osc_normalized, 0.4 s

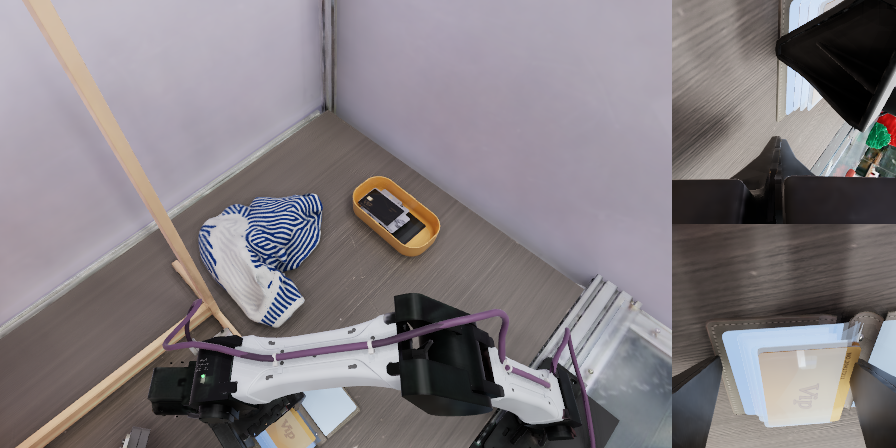R 297 1 17, 7 -9 -99, -11 -99 8, 80. L 267 96 37, 6 -81 -58, -3 -58 81, 0. Camera 148 6 759, 38 -39 -84, -71 -70 0

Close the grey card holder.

[0.001, -0.004, -0.006, -0.010, -0.001, -0.002, -0.32, 0.000, 0.000, 0.000, 0.000, 0.000, 0.000, 0.99]
